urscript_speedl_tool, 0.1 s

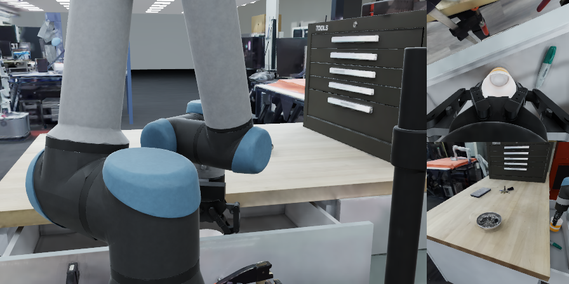R -14 406 827, 0 100 0, -99 0 13, 69. Camera 321, 0 22 98, 100 0 0

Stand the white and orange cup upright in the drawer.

speedl(in_tool([0.000, 0.000, 0.000, 0.00, 0.00, 0.00]), a=5)
rq_move(0)
